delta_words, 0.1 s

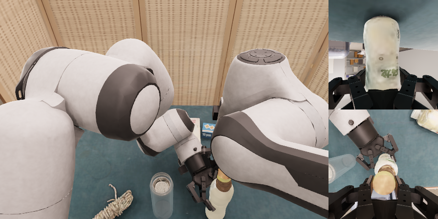R 145 497 301, 0 100 -1, 99 0 -12, 37. L 154 659 294, 44 33 -84, 89 -1 46, 49. Camera 750, -1 68 74, 100 2 0

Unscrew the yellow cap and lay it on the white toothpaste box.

R right 7 up 11 near 2 tipaway 1 ccw 1 close 36 L left 1 down 7 tipleft 1 close 40
